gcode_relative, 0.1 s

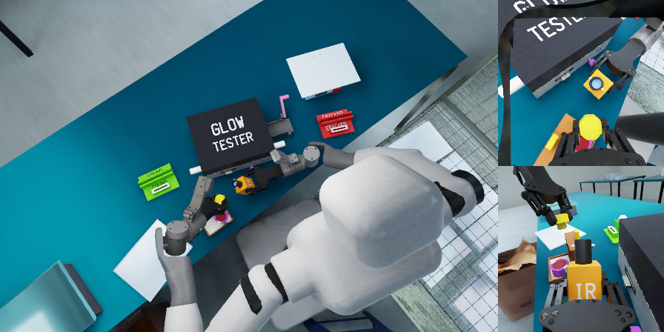R 308 125 90, 6 100 -7, 99 -7 -13, 46. L 282 232 156, 33 -58 -74, -69 -68 23, 32. Camera 64 237 1263, 24 -12 -96, -43 -90 1

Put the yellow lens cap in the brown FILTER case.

T1 G91 G1 X0.0 Y0.0 Z0.0 A0.0 B0.0 C0.0 S30.2
T2 G91 G1 X-3.5 Y3.8 Z-3.1 A0.6 B-0.3 C0.2 S14.6
